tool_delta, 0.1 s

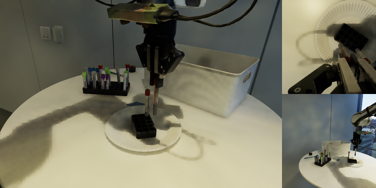R 44 181 447, 0 100 -2, -69 2 72, 16. Camera 346, 1 44 90, 100 -3 0

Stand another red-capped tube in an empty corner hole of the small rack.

R507497512498499498484
